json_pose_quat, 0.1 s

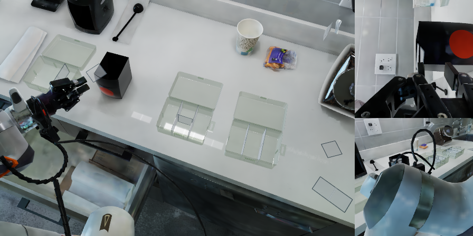R 523 192 106, 67 -75 -3, -4 0 -100, 30. Camera -1 -151 962, 45 4 -89, 9 -100 0
{"arm": {"position": [0.523, 0.192, 0.106], "rotation": [0.238, -0.266, 0.666, -0.655], "gripper": 0.030}}

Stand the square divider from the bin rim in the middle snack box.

{"arm": {"position": [0.527, 0.195, 0.122], "rotation": [0.252, -0.251, 0.660, -0.661]}}
